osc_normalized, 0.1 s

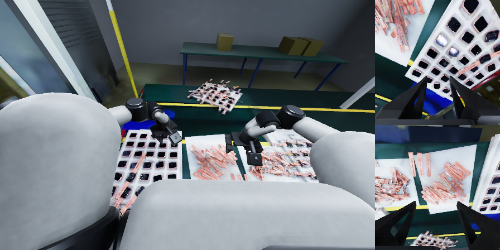R 348 -177 192, -2 5 -100, 2 100 5, 89. L 414 148 177, -3 -2 -100, -65 76 1, 49. Base. Camera 60 56 641, 70 -2 -71, 1 -100 4

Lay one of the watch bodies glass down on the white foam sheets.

[0.000, 0.000, 0.000, 0.000, 0.000, 0.000, -0.98, 0.036, -0.019, 0.001, -0.007, -0.003, 0.045, -0.11, 0.000, 0.000, 0.000]
